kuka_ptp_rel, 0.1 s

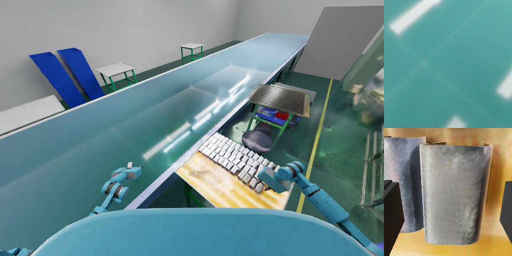R joints 112 -73 63 82 29 -83 -114, 417 -424 55, 14 16 -98, -66 -72 -21, 50. L joints -80 -90 105 -101 18 46 -22, 534 417 96, 74 1 -68, 1 -100 0, 72. Torso joints 432. Base. Camera 58 0 905, 73 2 -68, 0 -100 -3

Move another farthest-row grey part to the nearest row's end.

R: PTP_REL {A1 0.73, A2 0.61, A3 0.43, A4 1.83, A5 0.76, A6 -2.22, A7 0.46}
R: GRIP(48.3)
